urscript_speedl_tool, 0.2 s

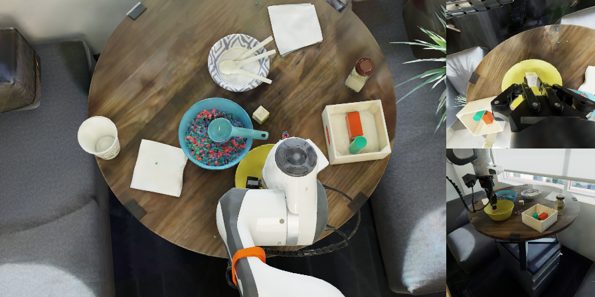R 117 1175 204, 0 100 0, -99 0 15, 29. Camera 1255, 0 97 25, 100 0 0

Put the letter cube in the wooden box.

speedl(in_tool([-0.153, -0.137, -0.106, 0.00, -0.03, 0.89]), a=5)
rq_move(255)
